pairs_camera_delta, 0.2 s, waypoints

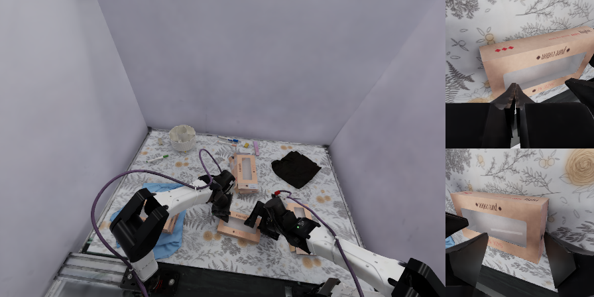R 134 319 729, -35 18 92, 83 51 21, 80. L 18 297 749, 34 61 71, 91 -4 -41, 0. Camera 805, 3 -66 -75

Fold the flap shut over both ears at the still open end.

R: position x=+27 y=+10 z=-14 rotation rx=-0.6 ry=-3.6 rz=-0.3 grip=-38 | L: position x=-10 y=-36 z=-5 rotation rx=+10.2 ry=-2.7 rz=+0.2
